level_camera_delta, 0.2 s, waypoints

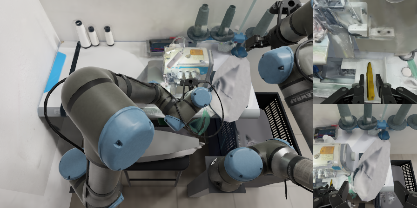R 399 515 539, 2 88 47, 100 -1 -2, 87. L 162 863 516, -5 87 49, 100 1 8, 26. Camera 919, 2 87 50, 100 -2 0

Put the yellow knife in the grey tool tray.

L499507503500500500501
